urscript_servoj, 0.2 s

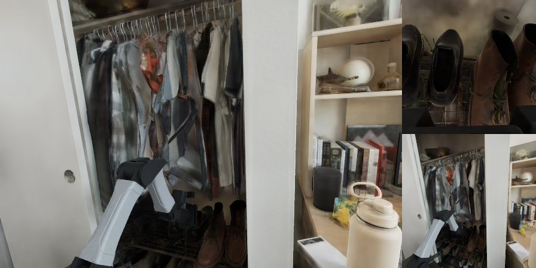R joints 14 138 67 35 4 -9, 511 105 -103, 80 12 -59, 27 -95 18, 34. Camera -111 -440 492, 79 59 -18, 59 -80 -6
servoj([0.2413, 2.4039, 1.1629, 0.6086, 0.0746, -0.1605])
rq_move(138)

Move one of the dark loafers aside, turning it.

servoj([0.2954, 2.4502, 1.3947, 0.4272, 0.1623, -0.1866])
rq_move(135)
